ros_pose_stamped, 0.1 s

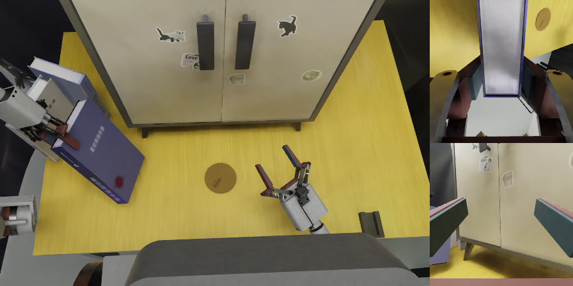R 342 -116 268, 78 51 36, 56 -83 -3, 77. L 383 375 273, -23 -43 -88, -7 -89 45, 37. Camera 50 29 1076, 38 -1 -93, -3 -100 0
right_pose: {position: {x: 0.3423, y: -0.1159, z: 0.2679}, orientation: {x: -0.545, y: -0.152, z: -0.786, w: 0.249}}
right_gripper: {position: 0.0770}
left_pose: {position: {x: 0.3827, y: 0.3748, z: 0.2735}, orientation: {x: 0.967, y: -0.061, z: -0.102, w: 0.227}}
left_gripper: {position: 0.0371}

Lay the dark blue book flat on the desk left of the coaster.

right_pose: {position: {x: 0.3424, y: -0.1158, z: 0.2680}, orientation: {x: -0.544, y: -0.152, z: -0.786, w: 0.250}}
right_gripper: {position: 0.0782}
left_pose: {position: {x: 0.3591, y: 0.3721, z: 0.2394}, orientation: {x: 0.934, y: -0.063, z: -0.087, w: 0.341}}
left_gripper: {position: 0.0000}
